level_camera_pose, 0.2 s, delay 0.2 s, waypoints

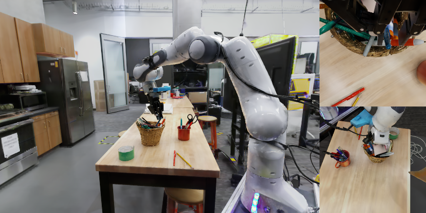R -2 250 986, 31 92 -23, 59 0 81, 30. Camera 419, 0 18 98, 100 1 0
R500562496531592477559500581030

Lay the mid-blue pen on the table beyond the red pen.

R500563495530593478559500581030
